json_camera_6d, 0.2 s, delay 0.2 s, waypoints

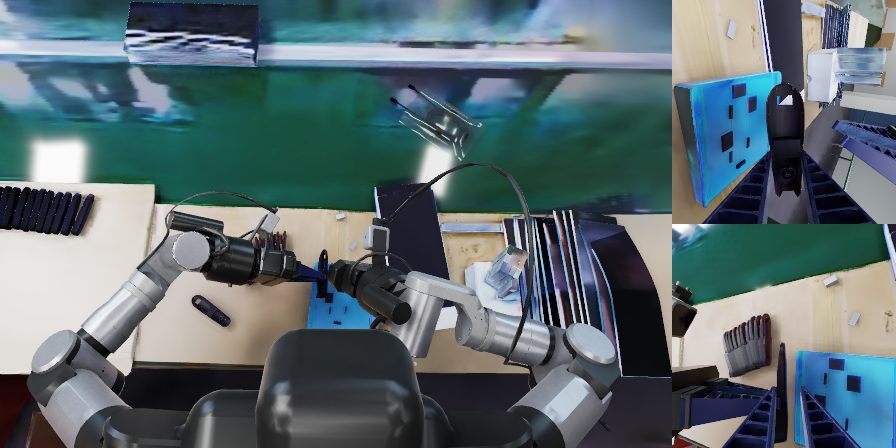R 6 84 1141, -42 -25 87, 87 15 46, 22. L -36 107 1173, 87 16 47, 50 -25 -83, 27. Camera 1268, 0 -30 -95
{"right": {"position": [0.006, 0.084, 1.141], "rotation": [0.250, -0.956, -0.153, 0.872, 0.154, 0.465], "gripper": 0.022}, "left": {"position": [-0.036, 0.107, 1.173], "rotation": [0.017, -0.956, 0.292, 0.499, -0.245, -0.831], "gripper": 0.027}}

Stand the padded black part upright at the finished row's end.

{"right": {"position": [-0.002, 0.082, 1.140], "rotation": [0.260, -0.952, -0.159, 0.863, 0.155, 0.481], "gripper": 0.022}, "left": {"position": [-0.035, 0.104, 1.171], "rotation": [0.016, -0.958, 0.287, 0.493, -0.242, -0.836], "gripper": 0.017}}
